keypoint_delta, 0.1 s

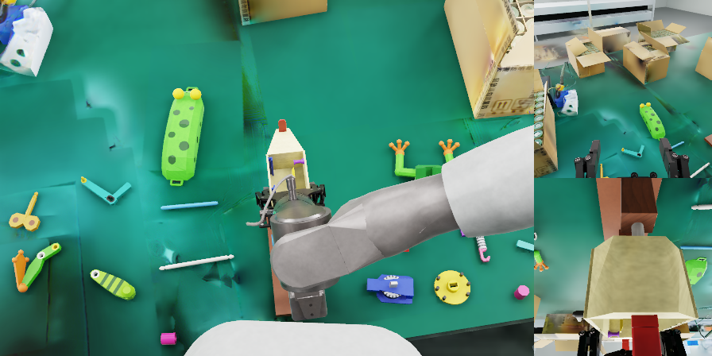R -15 829 429, -6 75 66, -100 0 -10, 60. L -467 622 341, 33 27 91, 94 -2 -34, 70. Camera 1010, -5 88 48, 100 6 0

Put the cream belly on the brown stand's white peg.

R500504500489500498513499501
